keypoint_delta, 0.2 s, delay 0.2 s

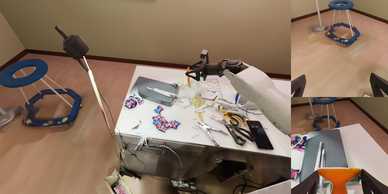R 243 492 635, -79 41 45, 49 -1 87, 59. L -348 610 40, -60 36 72, 77 2 63, 89. Base. Head -40 48. Camera 697, 0 74 67, 100 0 0

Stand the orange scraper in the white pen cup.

R524503503502483526508485511 B500500500
